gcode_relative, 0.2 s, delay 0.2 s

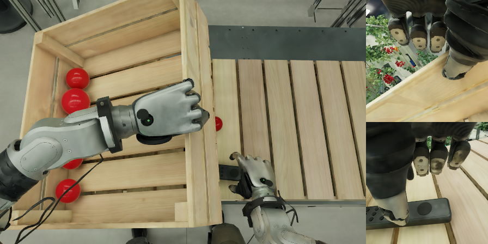R 194 -172 338, 4 25 -97, -97 23 2, 56, tips -12 -71 137, -13 -145 138, 3 -89 86, 15 -88 85, 32 -94 83. L 287 -74 553, 36 -45 -82, -13 -89 44, 7, tips 2 89 130, 0 111 132, 9 87 86, 22 90 85, 38 96 78. Camera 138 -24 986, 29 -7 -95, -15 -99 3

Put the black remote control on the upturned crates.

T1 G91 G1 X5.0 Y7.4 Z-20.2 A0.6 B0.0 C-0.6 S58.8
T2 G91 G1 X0.0 Y0.0 Z0.0 A0.0 B0.0 C0.0 S0.0
